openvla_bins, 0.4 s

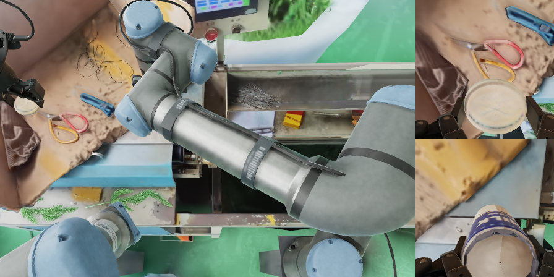R -121 -117 888, 1 36 93, 100 -4 0, 67. L -466 -91 814, 1 36 93, 100 1 -2, 68. Camera 932, -1 -36 -93

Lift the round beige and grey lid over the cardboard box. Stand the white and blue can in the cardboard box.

59 83 147 129 127 128 128 128 128 128 128 128 128 126
